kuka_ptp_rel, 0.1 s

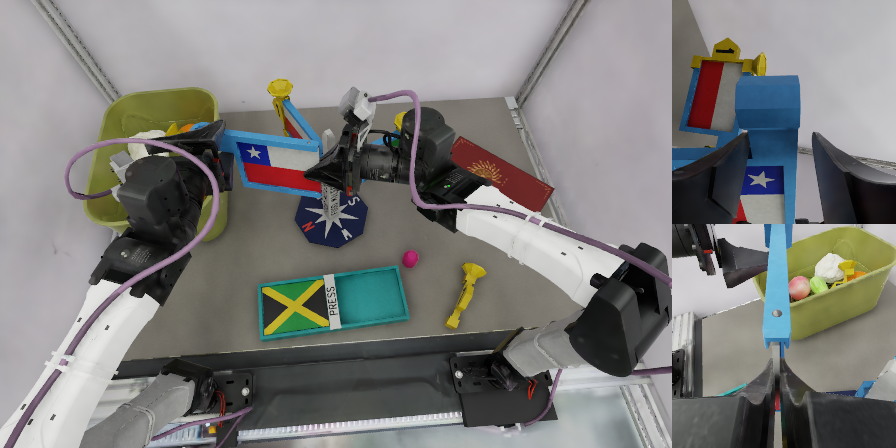R joints 35 89 70 14 -39 7, 324 53 315, 27 96 -7, 94 -28 -20, 4. L joints -19 60 56 -7 -18 -93, 369 199 352, 98 -2 -20, 20 -2 98, 56. Camera -33 32 816, 45 -3 -89, -7 -100 -1

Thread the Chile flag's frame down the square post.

R: GRIP(0.0)
L: PTP_REL {A1 -0.08, A2 0.01, A3 0.04, A4 -0.01, A5 -0.08, A6 -0.05}
L: GRIP(51.8)
